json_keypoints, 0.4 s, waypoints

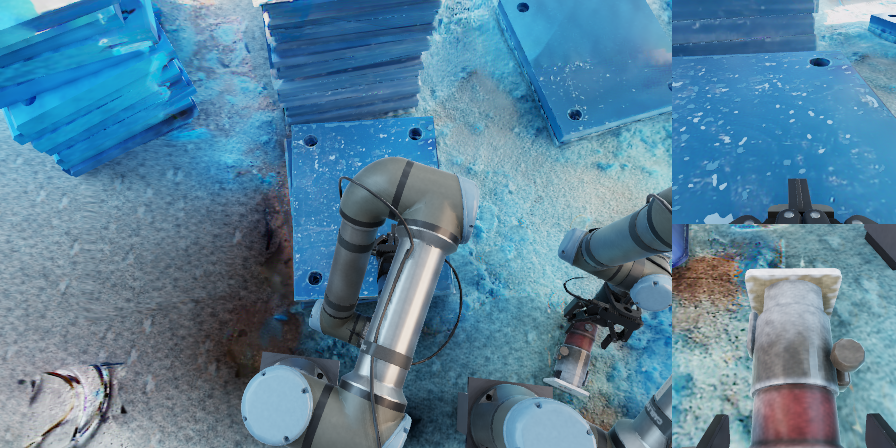R 207 -458 65, -64 21 -74, 31 95 0, 87. L 423 38 140, 88 4 -47, 5 -100 0, 0. Camera 66 73 1317, 29 9 -95, 12 -99 -6
{"right": {"points": [282.7, -483.3, 153.9, 190.1, -509.6, 64.3, 222.9, -407.3, 64.8]}, "left": {"points": [317.1, 32.9, 195.5, 423.7, 28.2, 139.7, 422.7, 48.2, 139.7]}}

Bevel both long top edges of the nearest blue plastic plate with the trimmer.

{"right": {"points": [258.4, -475.7, 124.9, 165.7, -501.9, 35.5, 198.6, -399.7, 36.0]}, "left": {"points": [317.2, 32.9, 195.3, 423.9, 28.0, 139.7, 422.8, 48.3, 139.6]}}
